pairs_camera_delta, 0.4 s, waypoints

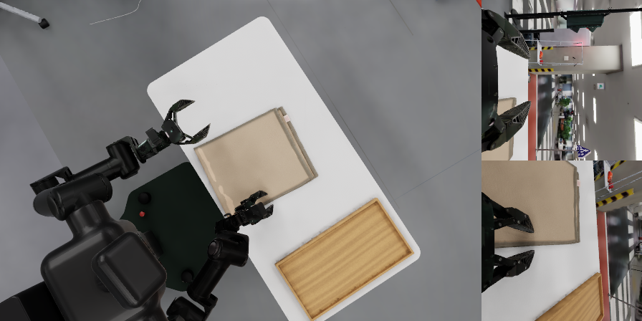R 111 159 1402, 63 -27 73, 45 89 -6, 43. L -119 -178 1231, 83 -56 -1, 56 83 -6, 94. Camera 1440, 0 -7 -100

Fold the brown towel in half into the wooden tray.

R: position x=+2 y=+3 z=+4 rotation rx=+0.0 ry=+0.2 rz=-0.1 grip=-1
